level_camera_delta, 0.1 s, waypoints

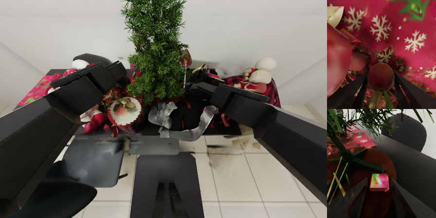R 75 534 503, -74 39 55, 59 0 80, 54. L -300 530 476, -11 99 4, 64 4 77, 53. Base. Camera 559, 0 87 49, 100 0 0

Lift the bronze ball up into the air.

R499499500500500499501 L501498502501501500494 B500500500
